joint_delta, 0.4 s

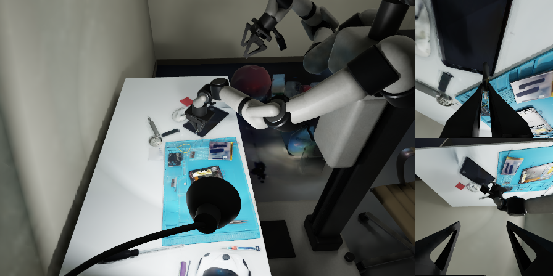R joints 51 81 115 -137 22 -66 -92, 284 -256 353, 58 -1 -81, 3 100 0, 89. L joints -39 -17 -64 -59 -48 31 -76, 456 -184 46, 5 -5 -100, -86 51 -7, 11. Camera 456 667 762, -3 -74 -67, -100 4 0

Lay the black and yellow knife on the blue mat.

L483600478349531704482489
